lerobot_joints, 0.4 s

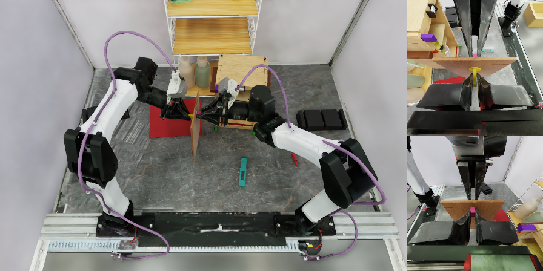R joints 32 90 54 32 -49 -3, 296 42 252, 14 99 0, 99 -14 2, 9. L joints -15 100 93 -71 64 75, 303 82 231, -13 -90 -42, -99 14 1, 8. Camera -189 12 955, 50 2 -87, 0 -100 -3
{"right_j1.pos": 31.6, "right_j2.pos": 89.5, "right_j3.pos": 54.3, "right_j4.pos": 32.3, "right_j5.pos": -49.0, "right_j6.pos": -3.0, "right_grip.pos": 11, "left_j1.pos": -15.3, "left_j2.pos": 99.6, "left_j3.pos": 93.1, "left_j4.pos": -70.8, "left_j5.pos": 63.6, "left_j6.pos": 75.3, "left_grip.pos": 10}

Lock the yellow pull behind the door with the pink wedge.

{"right_j1.pos": 31.6, "right_j2.pos": 90.3, "right_j3.pos": 55.4, "right_j4.pos": 30.1, "right_j5.pos": -49.5, "right_j6.pos": -3.4, "right_grip.pos": 0, "left_j1.pos": -15.3, "left_j2.pos": 99.6, "left_j3.pos": 93.1, "left_j4.pos": -70.8, "left_j5.pos": 63.6, "left_j6.pos": 75.3, "left_grip.pos": 0}
